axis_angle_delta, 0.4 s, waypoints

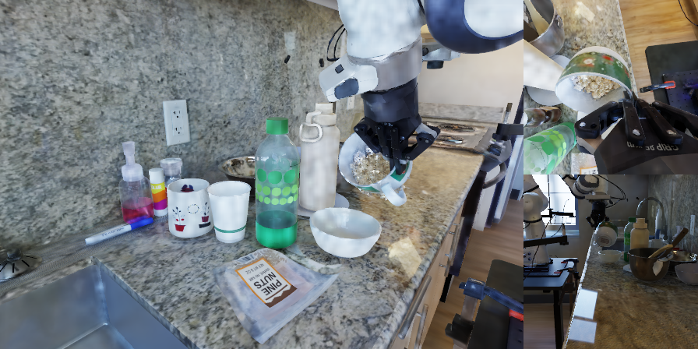R 348 -77 181, -6 -50 -87, -99 15 -1, 6. Camera 207 445 330, 62 -72 -32, -76 -65 0

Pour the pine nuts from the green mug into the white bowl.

position: 0.2 0.5 -2.1; rotation: -0.99 0.15 0.05 11.8; gripper: 0.0
